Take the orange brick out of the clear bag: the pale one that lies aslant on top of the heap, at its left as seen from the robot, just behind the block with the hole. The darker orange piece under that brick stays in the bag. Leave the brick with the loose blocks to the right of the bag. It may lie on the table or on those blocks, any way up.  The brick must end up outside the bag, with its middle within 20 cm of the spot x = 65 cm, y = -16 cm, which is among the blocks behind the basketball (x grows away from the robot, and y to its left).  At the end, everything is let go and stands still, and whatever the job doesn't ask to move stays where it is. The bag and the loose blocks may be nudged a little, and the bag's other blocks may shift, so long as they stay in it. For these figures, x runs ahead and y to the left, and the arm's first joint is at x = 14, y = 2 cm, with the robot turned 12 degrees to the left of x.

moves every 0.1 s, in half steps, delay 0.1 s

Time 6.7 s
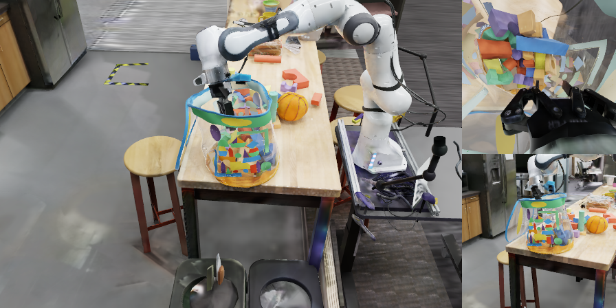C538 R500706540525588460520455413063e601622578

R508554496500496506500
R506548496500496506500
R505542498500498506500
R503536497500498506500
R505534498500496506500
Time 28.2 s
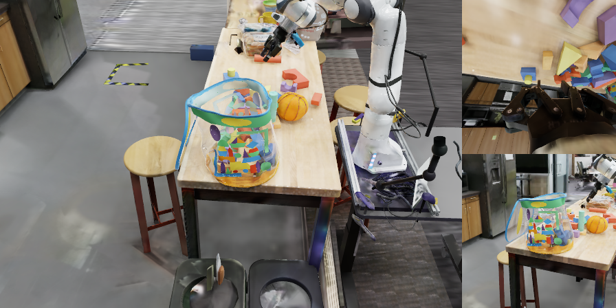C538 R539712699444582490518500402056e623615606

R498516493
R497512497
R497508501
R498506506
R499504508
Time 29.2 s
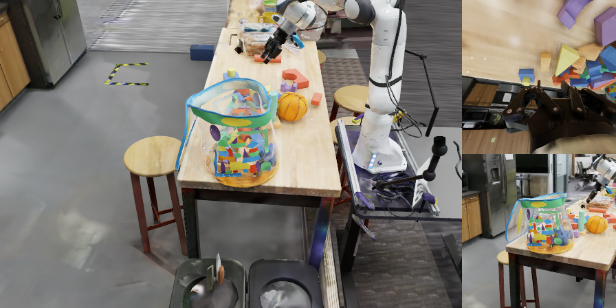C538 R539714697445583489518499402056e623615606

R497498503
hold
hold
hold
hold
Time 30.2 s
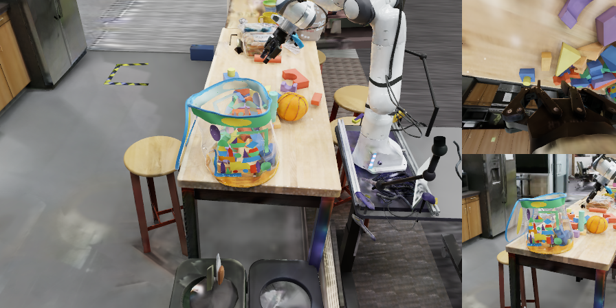C538 R539713698445583490518500402056e623615606

hold
hold
hold
hold
hold
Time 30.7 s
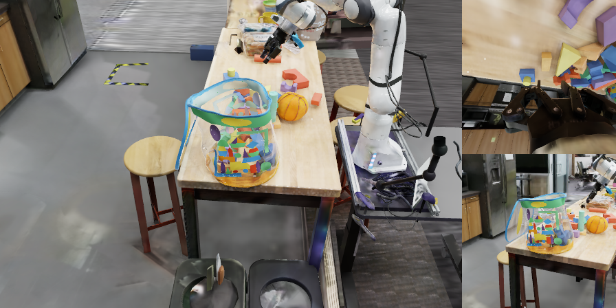C538 R539713698445583490518500402056e623615606

done
